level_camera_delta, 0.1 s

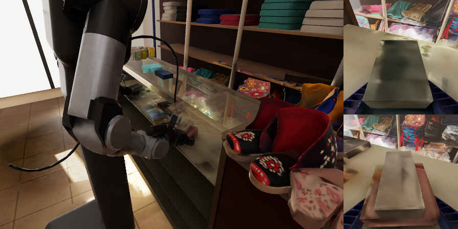R 59 525 745, 46 34 82, 87 0 -49, 96. L -280 524 1286, 53 34 77, 83 0 -56, 86. Camera 553, 0 49 87, 100 0 0

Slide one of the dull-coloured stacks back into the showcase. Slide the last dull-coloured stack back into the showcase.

R504500492500501501459 L507500487500503500459
